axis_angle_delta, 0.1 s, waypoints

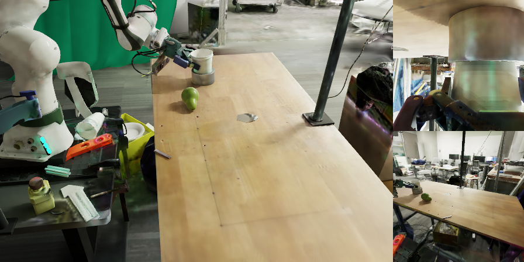R 536 313 76, 86 -37 -35, 39 92 -1, 79. Camera 403 -874 612, 7 81 -59, 100 -9 0

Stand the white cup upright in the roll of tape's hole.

position: 0.8 0.6 -0.9; rotation: 0.75 -0.66 -0.02 0.7; gripper: 8.5
